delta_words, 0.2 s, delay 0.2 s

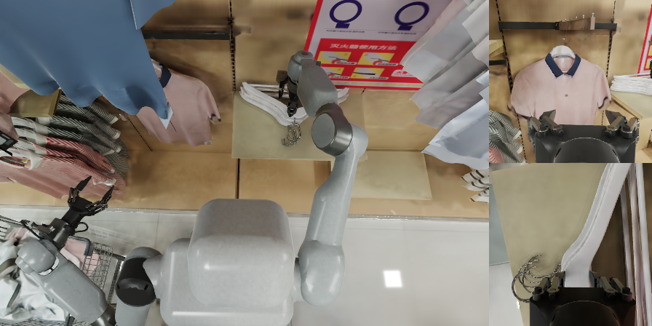R 181 1206 662, 0 100 0, 19 0 98, 43. L -490 1057 315, 38 28 88, 92 -1 -39, 89. Camera 1312, -1 94 34, 100 1 0

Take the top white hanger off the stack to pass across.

R left 1 up 19 near 6 tipaway 0 close 43
